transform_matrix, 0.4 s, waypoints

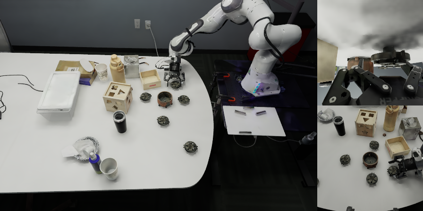R 470 -115 27, -1 84 -55, -100 -1 -1, 88. Camera 533 977 1140, 3 -64 -77, -100 -4 0
matrix: 0.013 -1.000 -0.006 0.470 -0.548 -0.012 0.837 -0.115 -0.837 -0.008 -0.548 0.027; gripper: 0.088

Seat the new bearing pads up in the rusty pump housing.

matrix: 0.010 -1.000 -0.005 0.468 -0.872 -0.011 0.489 -0.123 -0.489 -0.001 -0.872 0.059
